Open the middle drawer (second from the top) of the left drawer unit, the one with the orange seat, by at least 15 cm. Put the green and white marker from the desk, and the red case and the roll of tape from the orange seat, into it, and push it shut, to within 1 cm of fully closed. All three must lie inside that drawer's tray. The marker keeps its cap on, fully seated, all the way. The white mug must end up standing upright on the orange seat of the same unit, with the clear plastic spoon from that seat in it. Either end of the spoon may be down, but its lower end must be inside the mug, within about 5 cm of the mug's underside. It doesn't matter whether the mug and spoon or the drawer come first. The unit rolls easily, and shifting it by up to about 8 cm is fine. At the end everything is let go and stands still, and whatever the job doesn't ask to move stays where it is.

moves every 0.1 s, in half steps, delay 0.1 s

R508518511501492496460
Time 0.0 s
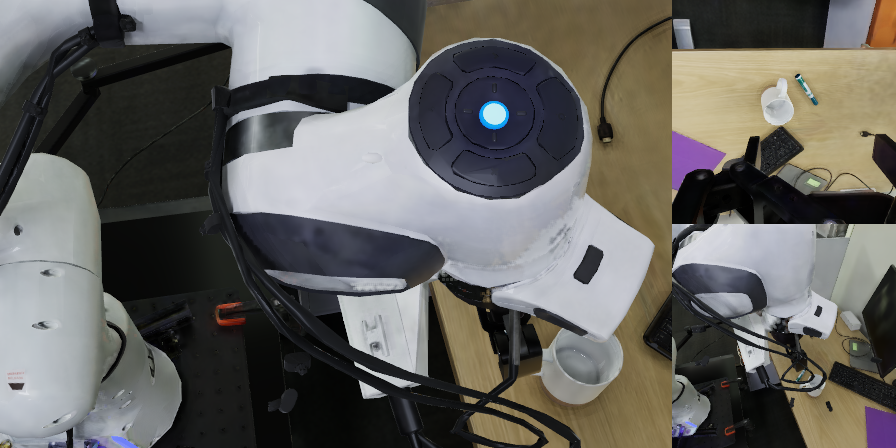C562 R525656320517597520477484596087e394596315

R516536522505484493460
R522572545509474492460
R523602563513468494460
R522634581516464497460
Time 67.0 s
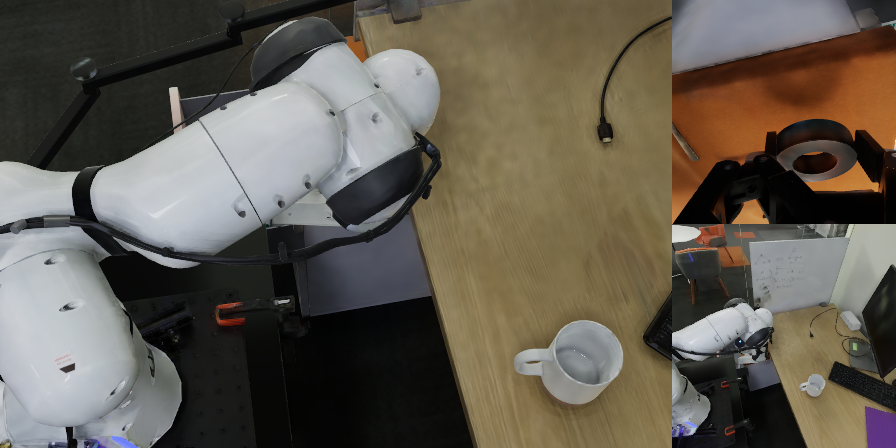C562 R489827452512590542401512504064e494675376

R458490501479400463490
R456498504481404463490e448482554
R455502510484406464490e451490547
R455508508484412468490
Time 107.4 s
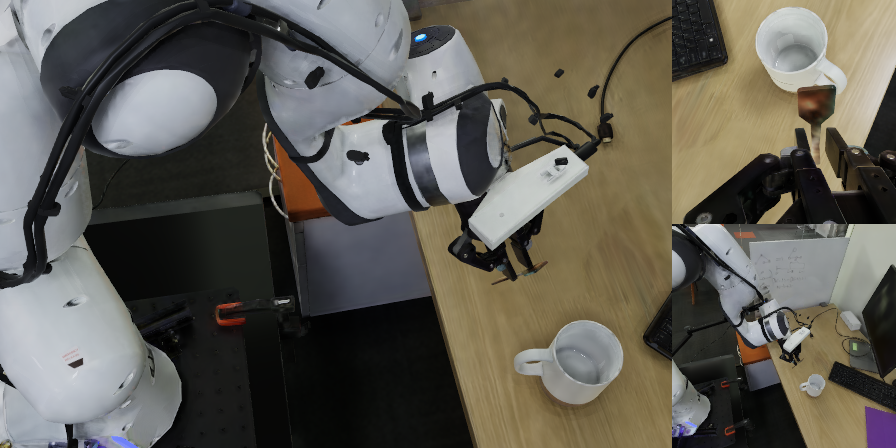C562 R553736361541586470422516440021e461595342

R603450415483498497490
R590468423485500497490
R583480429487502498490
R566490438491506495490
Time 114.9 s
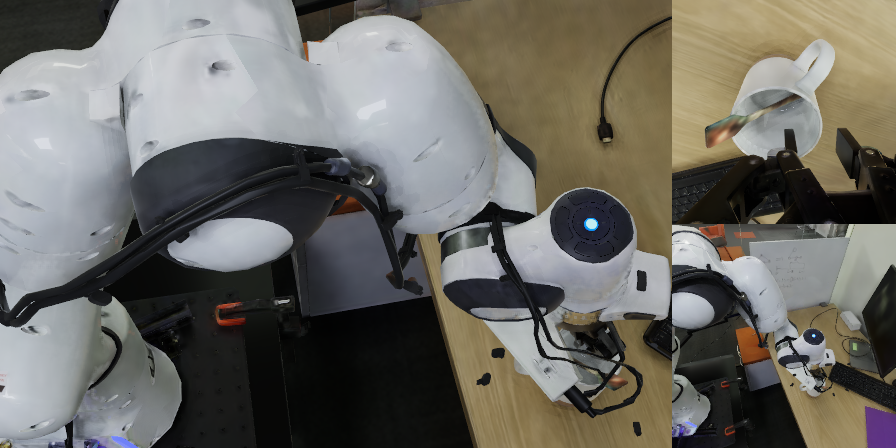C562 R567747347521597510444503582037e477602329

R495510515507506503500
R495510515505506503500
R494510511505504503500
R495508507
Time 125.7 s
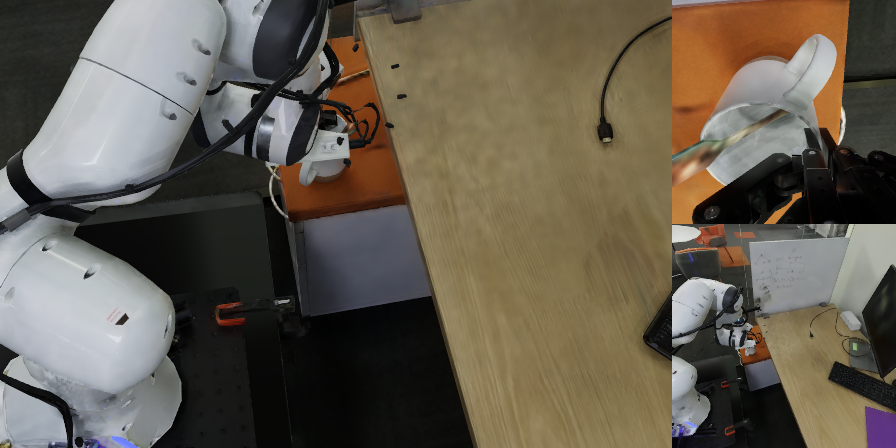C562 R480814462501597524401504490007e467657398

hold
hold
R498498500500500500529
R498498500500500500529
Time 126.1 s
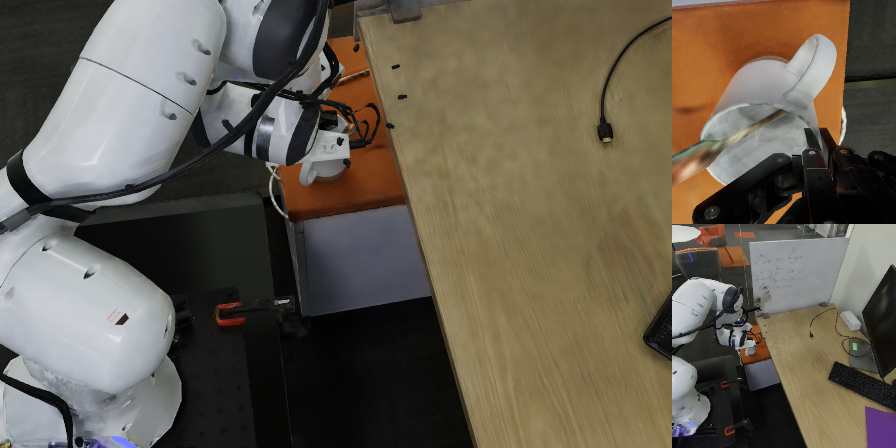C562 R480814462502597524401504490007e467657398

R498498500500500500528
R498500498500500500520
R497500496500500500510
R497500496
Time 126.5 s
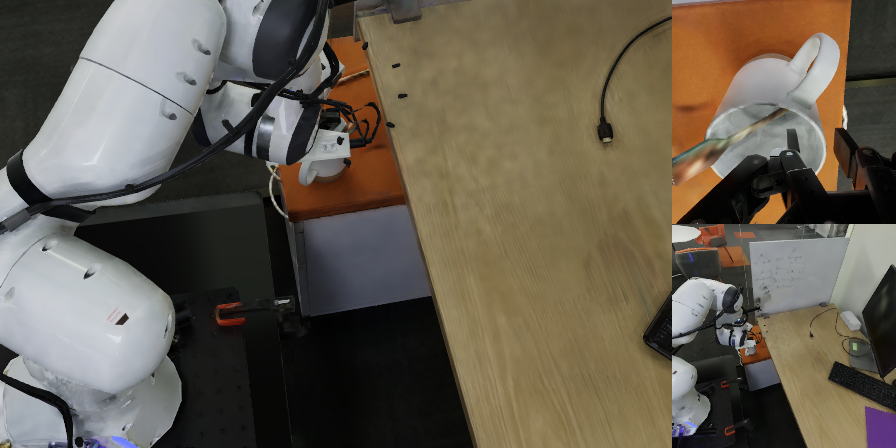C562 R480814463502597525401504490035e467657398

R497500496
R497500494
R497500494
R497500494
R499500494
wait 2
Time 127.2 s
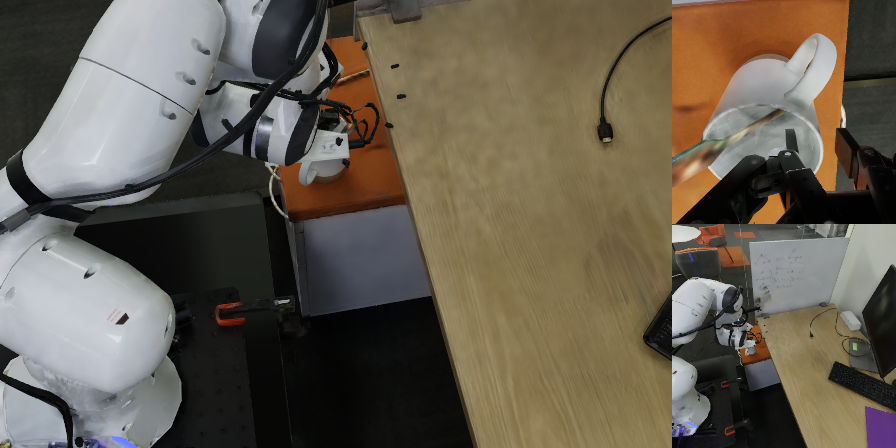C562 R479814463502597525401504490036e466657398

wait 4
R498474490
R493450481498498500500
R493426471
R494408465
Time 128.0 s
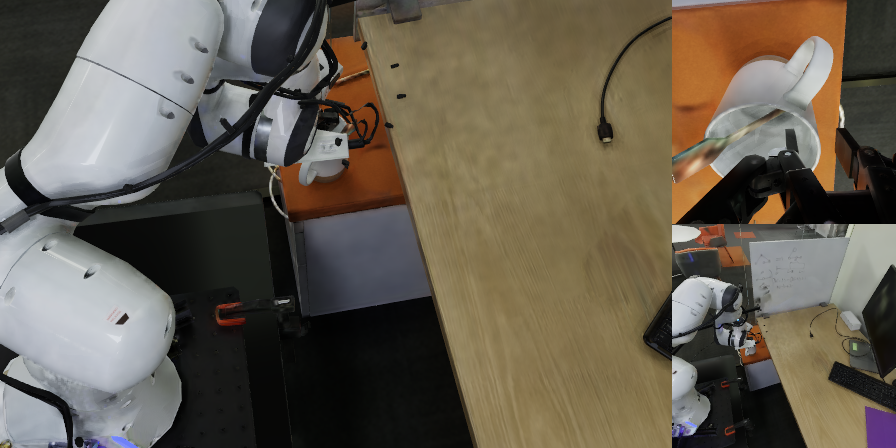C562 R479812461502597525401504490036e466654398

R501394447498498502500
R506388432
R516392416
R517398410
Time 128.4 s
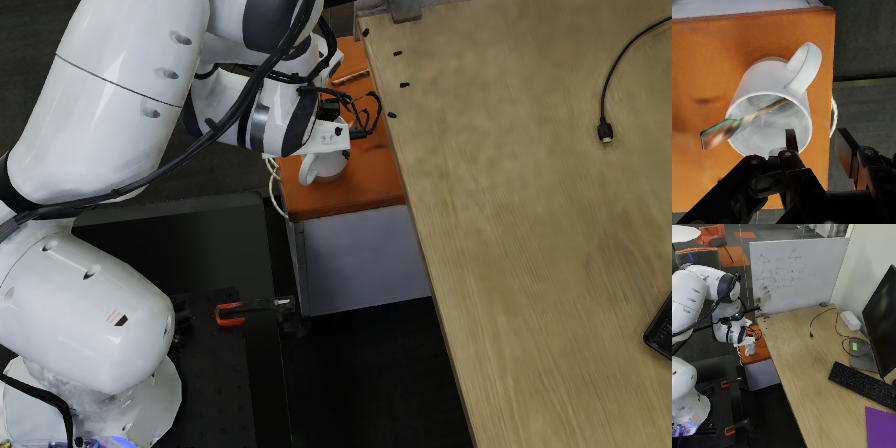C562 R481799456502597525401505490036e466641394

R515412414
R513424423
R510442439500498502500
R508454454
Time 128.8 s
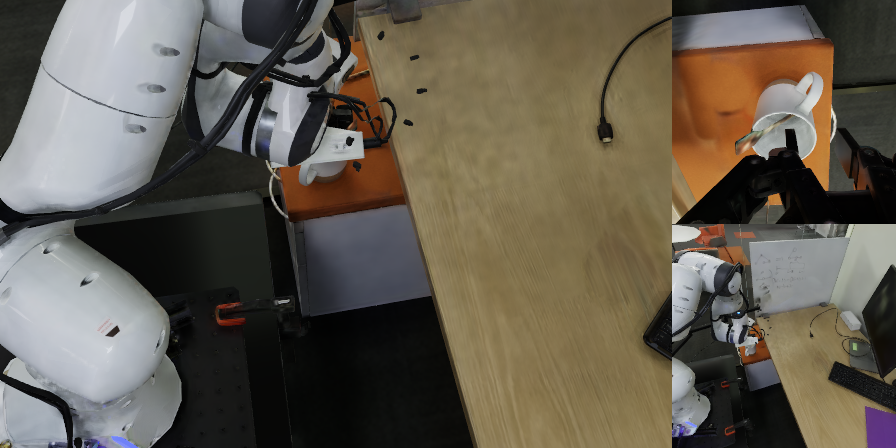C562 R485787443503597524401505491036e469629385

R500470476
R496482490
R494490501
R495496507
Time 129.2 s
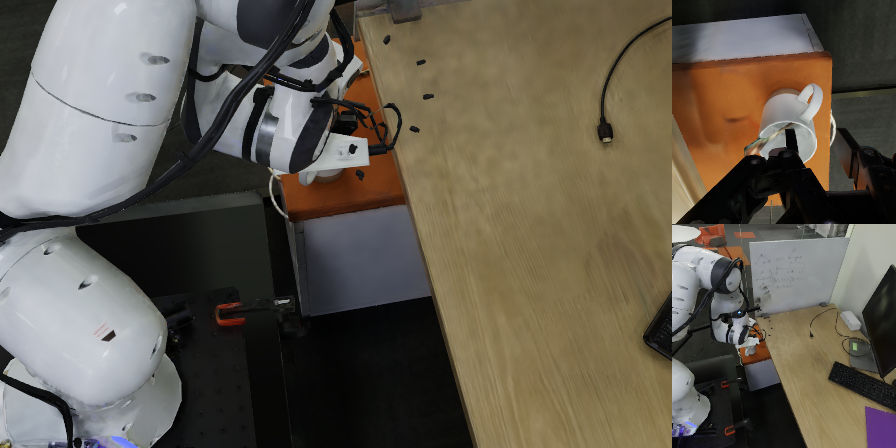C562 R486783438503597523401505491036e470624382

R495496509
R495496509
R497498509
R501498506
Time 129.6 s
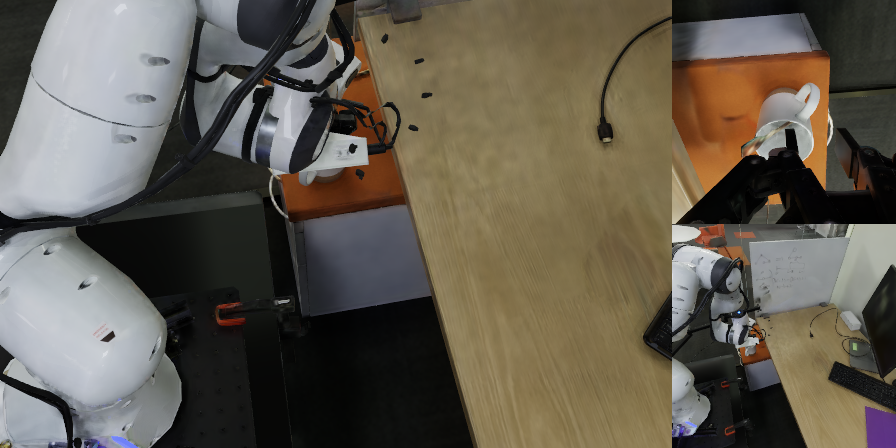C562 R486782438502597523401505490036e470624381

R503500504
R503500504
R501500504
R499500504
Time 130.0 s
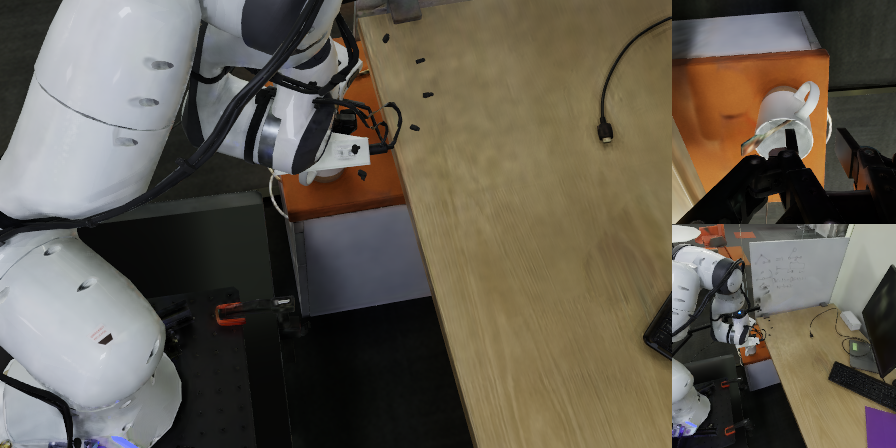C562 R486782439501597524401504489036e471623380

R501502504
hold
hold
hold
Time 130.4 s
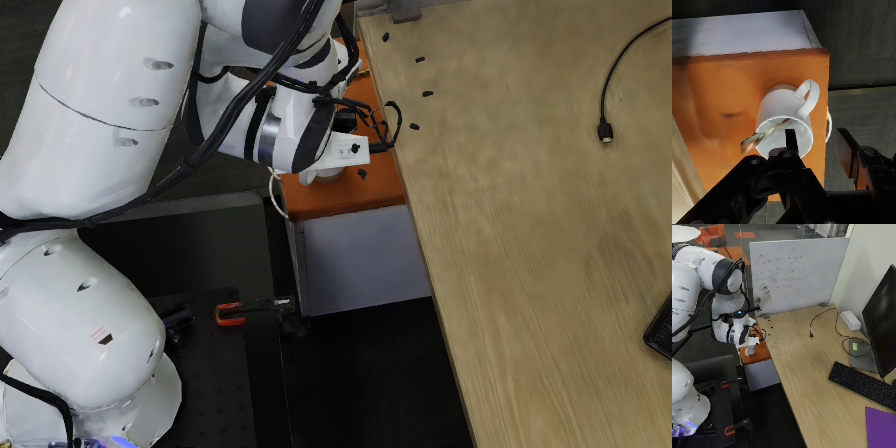C562 R486782439501597524401504489036e471623380

hold
hold
hold
hold
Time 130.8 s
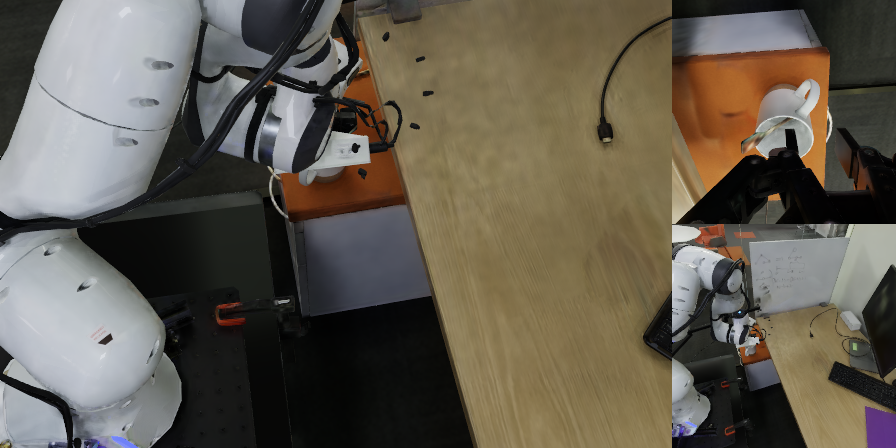C562 R486782439502597524401504489036e471623380

hold
hold
hold
hold
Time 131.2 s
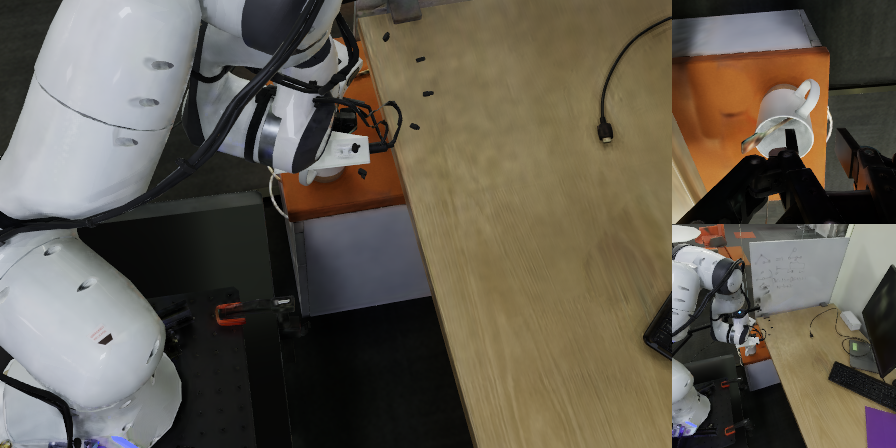C562 R486782439502597524401504490036e471623380

hold
hold
hold
hold
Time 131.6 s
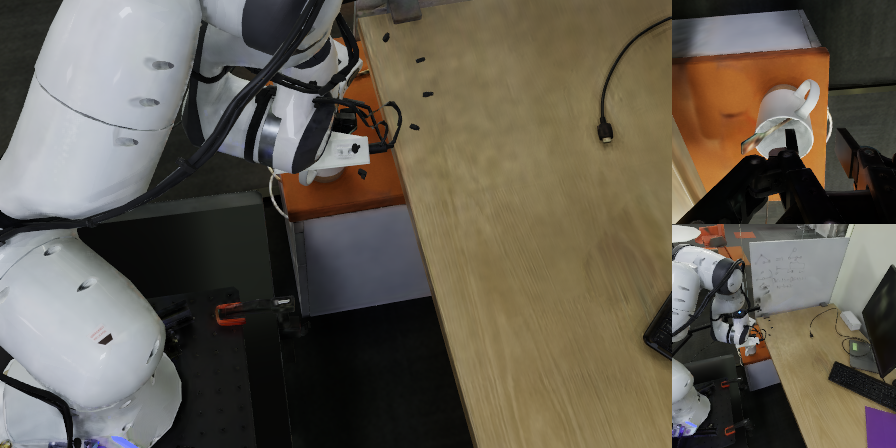C562 R486782439501597524401504490036e471624380

done
